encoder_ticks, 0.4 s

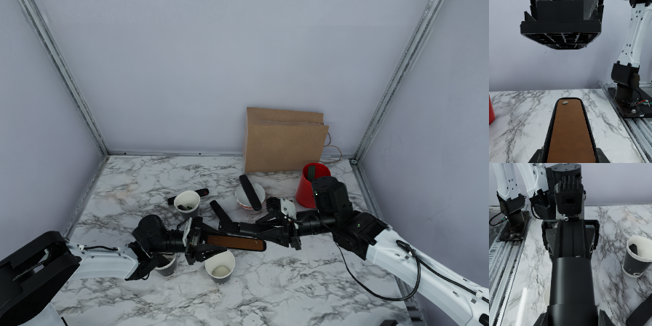R joints 36 76 61 -16 -49 -24, 223 -85 283, 2 94 -34, 100 -2 0, 33. L joints -43 103 41 66 49 -4, 224 10 209, -4 -100 4, -100 4 1, 35. Camera -88 -29 853, 68 -2 -73, -1 -100 2
2452,2912,2737,1867,1488,1774,33,1558,3216,2510,2801,2601,1999,35

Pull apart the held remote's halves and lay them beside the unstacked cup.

2445,2917,2754,1845,1470,1766,0,1562,3220,2490,2820,2604,1992,0
